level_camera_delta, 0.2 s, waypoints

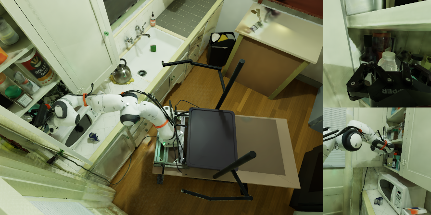R -861 1088 484, -100 2 1, 1 -1 100, 63. Camera 1644, 0 89 46, 100 0 0

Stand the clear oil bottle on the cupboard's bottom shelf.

R575494498500502500501
